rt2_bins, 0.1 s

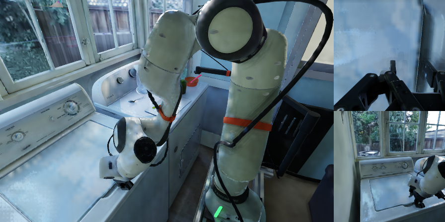R 428 137 17, 56 -6 -83, -82 5 -56, 45. Camera 43 437 647, 35 -76 -55, -91 -42 0

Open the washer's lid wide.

0 129 128 127 128 128 128 124
